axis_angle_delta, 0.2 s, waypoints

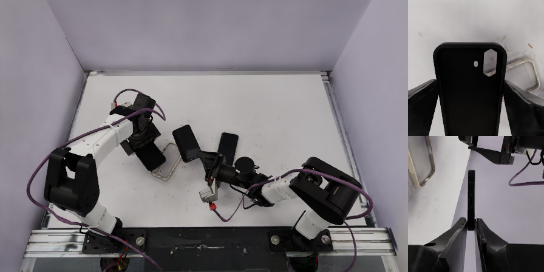R 253 19 137, 38 91 -19, 3 19 98, 8. L 321 234 104, 33 26 -91, 62 -78 0, 75. Camera -165 3 966, 52 1 -86, -1 -100 -1

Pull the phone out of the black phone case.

right position: 3.1 -2.3 -1.8; rotation: -0.05 -0.05 -1.00 18.8; gripper: 0.0
left position: 0.4 0.0 -1.3; rotation: -0.04 -0.04 -1.00 14.5; gripper: 3.5
